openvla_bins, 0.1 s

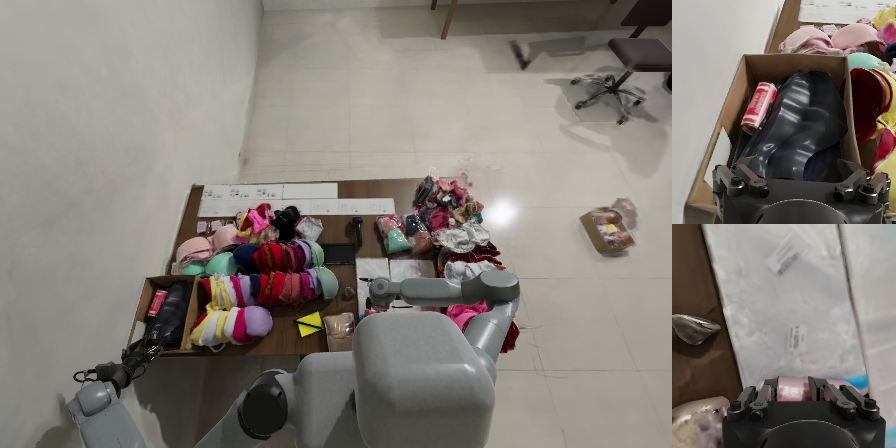R 167 372 1255, 1 46 89, 98 15 -9, 35. L -683 430 1076, -5 -25 97, 100 -8 3, 89. Camera 1326, -1 -47 -88

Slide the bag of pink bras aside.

127 129 127 127 127 127 104 128 128 128 128 128 128 255
